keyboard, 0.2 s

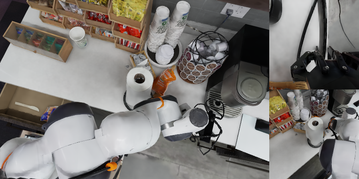R 265 961 61, 12 99 -4, -32 1 -95, 40. Camera 1177, 0 96 27, 100 0 0

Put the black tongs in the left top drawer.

> r1 x40
